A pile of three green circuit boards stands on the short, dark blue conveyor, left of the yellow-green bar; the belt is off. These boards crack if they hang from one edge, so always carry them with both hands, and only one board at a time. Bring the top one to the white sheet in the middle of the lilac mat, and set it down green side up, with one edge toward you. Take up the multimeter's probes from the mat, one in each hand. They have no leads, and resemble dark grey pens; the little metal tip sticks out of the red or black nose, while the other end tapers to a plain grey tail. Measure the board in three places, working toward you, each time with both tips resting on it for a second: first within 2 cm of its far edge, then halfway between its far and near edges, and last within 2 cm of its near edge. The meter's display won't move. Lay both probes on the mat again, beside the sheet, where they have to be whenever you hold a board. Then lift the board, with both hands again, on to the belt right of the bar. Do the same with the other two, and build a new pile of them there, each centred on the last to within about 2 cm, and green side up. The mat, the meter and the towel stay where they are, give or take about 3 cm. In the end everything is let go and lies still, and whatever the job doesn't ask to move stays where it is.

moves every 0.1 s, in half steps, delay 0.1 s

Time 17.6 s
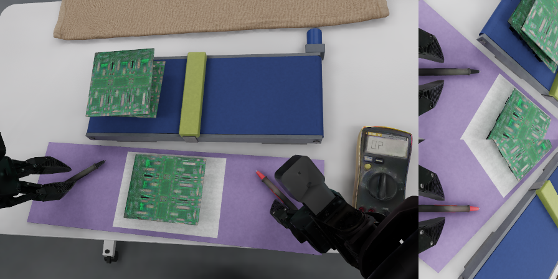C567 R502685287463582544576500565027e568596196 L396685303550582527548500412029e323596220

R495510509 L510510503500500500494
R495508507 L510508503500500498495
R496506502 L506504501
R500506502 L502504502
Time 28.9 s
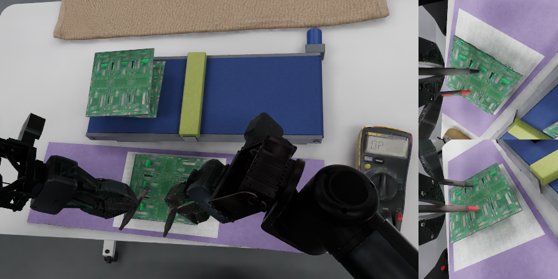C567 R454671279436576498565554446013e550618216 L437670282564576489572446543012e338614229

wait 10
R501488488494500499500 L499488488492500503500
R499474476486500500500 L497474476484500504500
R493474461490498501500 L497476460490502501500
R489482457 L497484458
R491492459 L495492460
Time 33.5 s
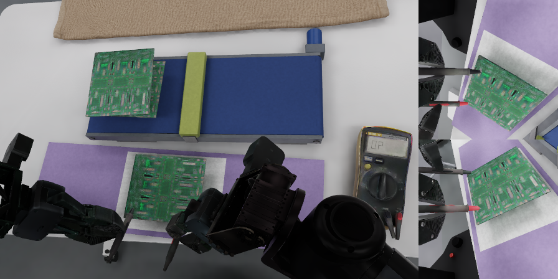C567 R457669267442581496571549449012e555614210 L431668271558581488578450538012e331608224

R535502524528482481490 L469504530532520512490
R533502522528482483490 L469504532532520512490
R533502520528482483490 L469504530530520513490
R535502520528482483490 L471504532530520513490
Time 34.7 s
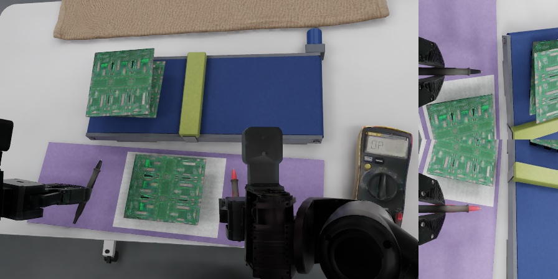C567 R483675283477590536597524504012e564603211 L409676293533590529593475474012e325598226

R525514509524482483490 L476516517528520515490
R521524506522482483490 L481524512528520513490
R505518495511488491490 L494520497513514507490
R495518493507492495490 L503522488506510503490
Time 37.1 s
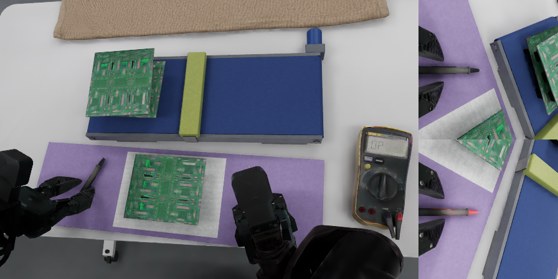C567 R490688286486582555597499525033e564603206 L403688298528582550587500451033e325598220

R500480500 L502480498
R500460500 L500460500
R491448507498506514500 L506450503494496487500
R483448512495510529500 L516450502489492475500
R483462510494512533500 L517464504487490471500
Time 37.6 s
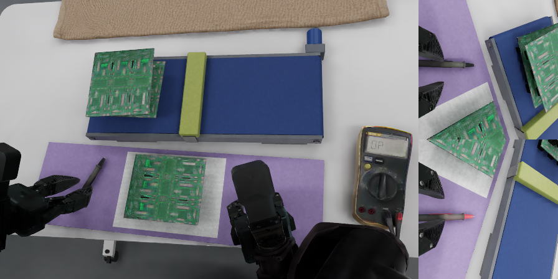C567 R487680286481582554597508522033e566600206 L406680297533582547588491453033e323595220

R485478506492512533500 L519476504485488472500
R482492504492510533500 L514492502483488472500
R487500506492512531500 L517498504484488470500
R486504504490512531500 L515502504485488472500
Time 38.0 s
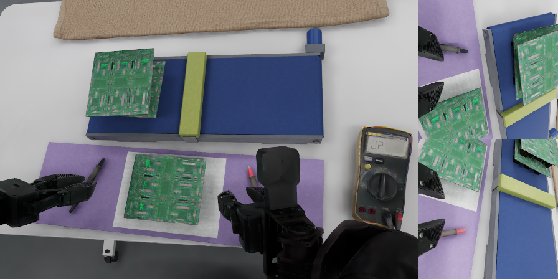C567 R482675288464578552593534514033e569595205 L411675297548578540586466462033e321592220

R484502504492512533500 L516504502483488472500
R487504506492512533500 L516502502482488470500
R484506502490512533500 L519502504482488470500
R487504506491512529500 L515502504485488474500e514528486
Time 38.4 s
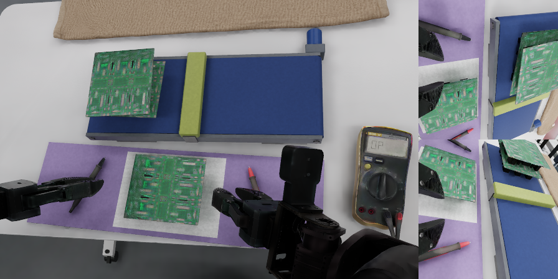C567 R477675288449570550582557504033e569595202 L416675296562570535578443474033e322595218

R486502504493510525500 L513502505487490477500e514528486
R489502505494508521500e488518485 L510502503490492481500
R491502505494508519505e488518485 L510504503490492483500
R491502505494508521505 L512502503490492483500
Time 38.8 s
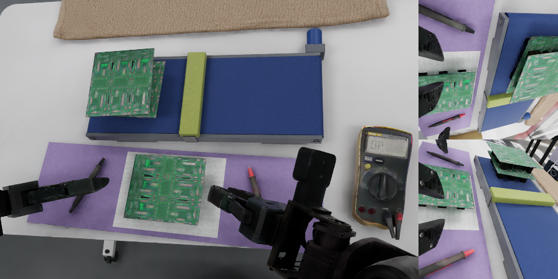C567 R474675289440562551571571497033e567597200 L420675296571562533569429485033e325599216

R490502503494508521500 L512502501490494481500
R494504503496506515500 L506502501492496487500
R498502502498502504500 L500504504
hold
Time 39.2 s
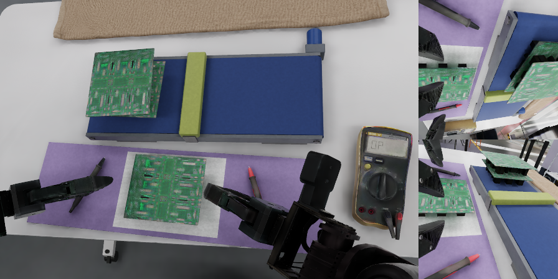C567 R472675289435556551561579492037e566599199 L422675296576556532561421491033e326602215

hold
hold
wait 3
R484512504500502500490 L514514498500500500494
R470522505500502502490 L528522497500500500494
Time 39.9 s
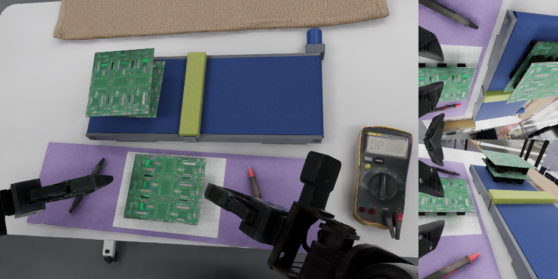C567 R471675290436556552562578492036e565600199 L422675296576556532561421491033e327603215

R466526502498500502492 L534522494500500500495
R478518505 L522514497
R483514506 L516512500
R486514502 L514512500
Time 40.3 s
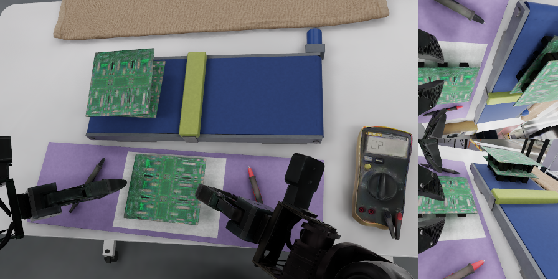C567 R466679291435556552561579491028e561606199 L427679295576556532561421491028e330607215

R486514500 L514512500
R488512501 L512510501
R488512501 L510510501
R490512501 L512508501
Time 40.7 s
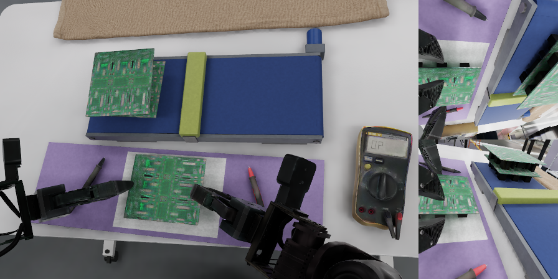C567 R463681291435556552561579491028e559609199 L430681295576556532561421491028e332610215

R490512499 L512510501
R494508501 L506506501
R498504498500500500472 L502502500500500500472
R500502500500500500472 L498500502500500500472
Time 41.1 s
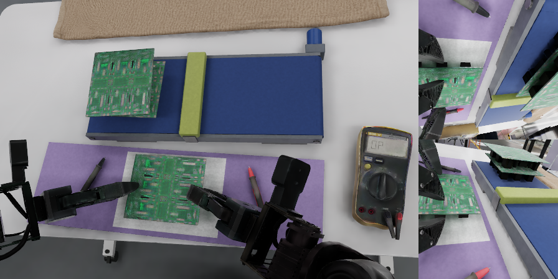C567 R462682291435556552561579491024e557611199 L432683295576556532561421492024e334611215

R500502498500500500481 L498500502500500500481
R498500496500500500489 L498502500500500500485
R498500498500500500488 L498502500500500500485
R498500498500500500488 L500502500500500502485
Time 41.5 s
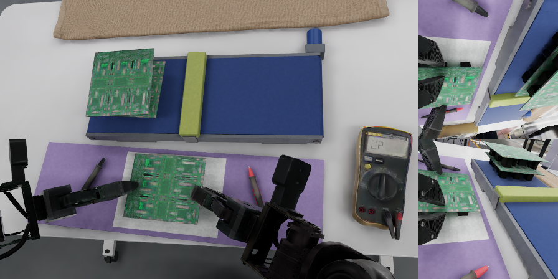C567 R462683291436556552561578491012e557611199 L432683295577556532561421492015e334611215

L500500500
hold
hold
hold
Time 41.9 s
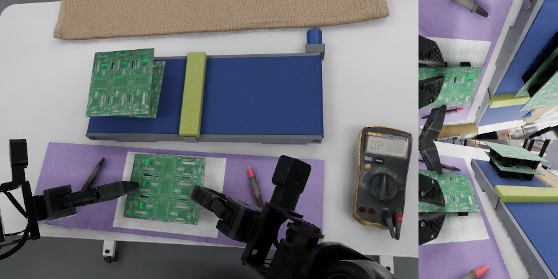C567 R462683291436556552562578491012e557611199 L432683295576556532561421492015e334611215

R500484498 L500484500
R502468500 L502468500
R518446500 L520446502
R534434502 L534434502
R547422503 L547424503
